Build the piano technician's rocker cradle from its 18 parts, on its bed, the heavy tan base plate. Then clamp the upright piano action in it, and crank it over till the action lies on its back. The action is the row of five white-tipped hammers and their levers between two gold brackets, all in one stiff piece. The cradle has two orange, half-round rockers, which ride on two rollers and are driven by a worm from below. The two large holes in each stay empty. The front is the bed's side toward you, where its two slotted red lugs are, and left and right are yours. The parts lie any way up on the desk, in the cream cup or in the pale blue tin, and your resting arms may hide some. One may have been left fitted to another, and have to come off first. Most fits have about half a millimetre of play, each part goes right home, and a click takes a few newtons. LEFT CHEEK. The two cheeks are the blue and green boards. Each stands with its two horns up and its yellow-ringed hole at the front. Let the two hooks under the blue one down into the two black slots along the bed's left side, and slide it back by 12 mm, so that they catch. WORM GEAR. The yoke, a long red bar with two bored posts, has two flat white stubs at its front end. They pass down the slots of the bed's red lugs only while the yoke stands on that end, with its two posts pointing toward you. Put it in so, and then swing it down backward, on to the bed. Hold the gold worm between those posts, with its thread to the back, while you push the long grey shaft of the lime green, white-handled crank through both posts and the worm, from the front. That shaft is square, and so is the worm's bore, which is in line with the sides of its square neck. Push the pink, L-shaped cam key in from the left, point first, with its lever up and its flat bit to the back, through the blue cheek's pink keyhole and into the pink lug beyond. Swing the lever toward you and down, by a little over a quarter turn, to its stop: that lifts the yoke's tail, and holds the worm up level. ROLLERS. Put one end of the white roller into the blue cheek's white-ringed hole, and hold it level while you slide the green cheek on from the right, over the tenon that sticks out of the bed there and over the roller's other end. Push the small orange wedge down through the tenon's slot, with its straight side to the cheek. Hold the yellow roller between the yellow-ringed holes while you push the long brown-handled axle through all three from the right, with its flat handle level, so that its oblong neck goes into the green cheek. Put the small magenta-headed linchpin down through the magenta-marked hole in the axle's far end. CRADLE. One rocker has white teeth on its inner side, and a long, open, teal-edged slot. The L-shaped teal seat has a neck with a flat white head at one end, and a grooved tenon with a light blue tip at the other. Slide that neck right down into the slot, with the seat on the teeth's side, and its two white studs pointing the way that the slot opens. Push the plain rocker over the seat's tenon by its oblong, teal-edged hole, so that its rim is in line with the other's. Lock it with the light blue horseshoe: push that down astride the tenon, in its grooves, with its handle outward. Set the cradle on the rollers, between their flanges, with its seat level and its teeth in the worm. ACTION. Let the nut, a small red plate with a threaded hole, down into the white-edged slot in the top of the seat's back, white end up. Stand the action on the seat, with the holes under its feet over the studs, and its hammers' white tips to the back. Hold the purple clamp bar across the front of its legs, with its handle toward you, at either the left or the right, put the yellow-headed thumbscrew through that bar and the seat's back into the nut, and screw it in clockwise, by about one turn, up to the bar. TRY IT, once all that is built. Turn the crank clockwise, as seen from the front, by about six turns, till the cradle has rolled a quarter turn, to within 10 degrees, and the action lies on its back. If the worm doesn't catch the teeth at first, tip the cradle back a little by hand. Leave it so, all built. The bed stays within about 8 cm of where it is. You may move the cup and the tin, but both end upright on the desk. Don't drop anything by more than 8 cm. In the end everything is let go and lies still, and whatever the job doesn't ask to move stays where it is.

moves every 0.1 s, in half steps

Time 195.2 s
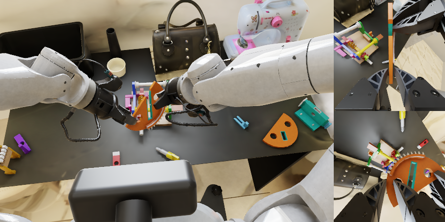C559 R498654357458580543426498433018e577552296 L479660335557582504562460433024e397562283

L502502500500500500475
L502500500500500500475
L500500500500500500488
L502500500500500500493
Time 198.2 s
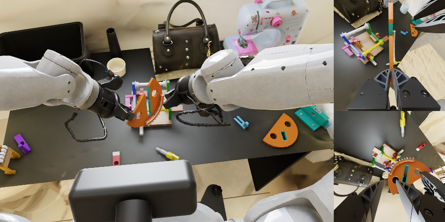C559 R506649354460581543426499433030e583550287 L478663342550585517574468441008e400561286

R583556517495504490500 L493542586526436530493
R597562520493506488500 L495552590530430530493
R595562519493504488500 L495560592534426528493
R571546516494504492500e524524505 L500564574531438522493
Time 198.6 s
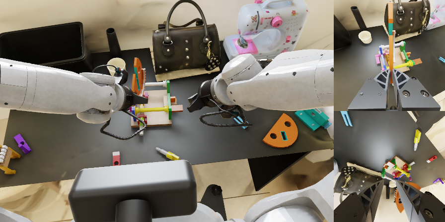C559 R524661357467585540425503434030e587553288 L475671364513581557599494486008e415562298

R550532509496504494500e520520503 L505564558525452515493
R522512505 L504556534516470509493e557566555
R508504502 L507550512506488504493e528556534
L504536504
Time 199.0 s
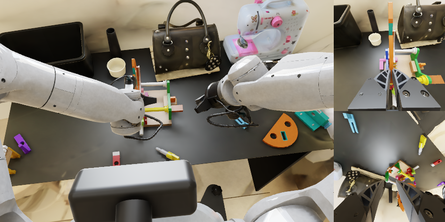C559 R528664358470586540424503435030e589555289 L475681371496575566600501505008e426573309

L502522500
L498510500
L498504502
hold
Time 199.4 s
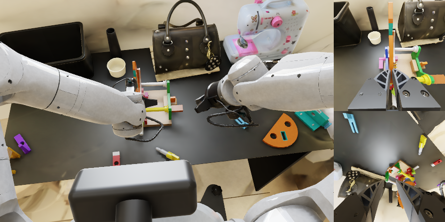C559 R528664358470586540424503435030e589555289 L475683370496575566600501505008e427575310

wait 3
L500502500
L500506500
L498510500
L498514500
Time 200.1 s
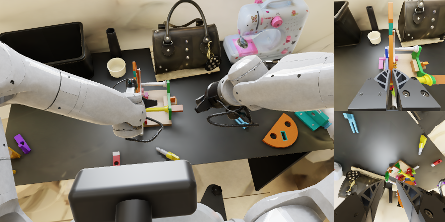C559 R528664358470586540424503435030e589555289 L475685371496575566600501505008e428575310

L500514500
L500512500
L500508500
L500504500
